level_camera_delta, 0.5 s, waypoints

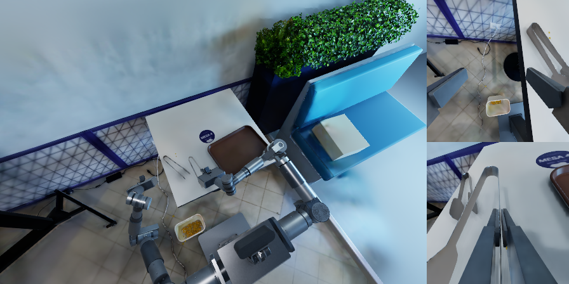R -72 1131 437, -55 58 60, 81 22 54, 3. L -405 1111 361, -7 83 55, 91 -17 37, 76. Camera 1203, 0 87 50, 100 0 0

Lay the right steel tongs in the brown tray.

R590475583510436498497 L500500500500500500499
